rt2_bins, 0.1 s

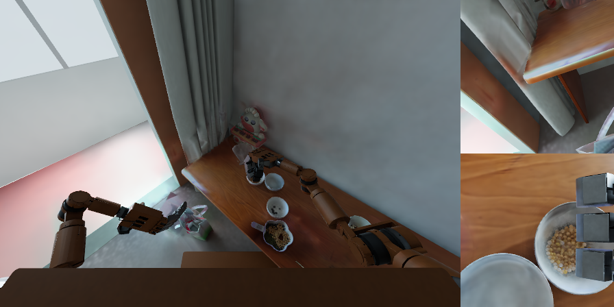R 596 -142 129, -56 5 -83, -80 24 56, 52, tips -134 -49 134, -150 -108 130, -129 -137 125, -106 -164 119. L 447 395 112, 91 31 -26, 32 -95 -1, 121, tips -131 38 143, -217 178 106, -192 209 105, -162 233 93. Base. Camera 89 1 880, 68 0 -73, 0 -100 0

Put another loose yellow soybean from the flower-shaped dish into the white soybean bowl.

0 129 128 127 128 128 128 140 128 128 128 128 128 128 128 128 128 128 128 128 128 128 128 128 128 128 0 128 128 128 128 128 128 128 128 128 128 128 128 128 128 128
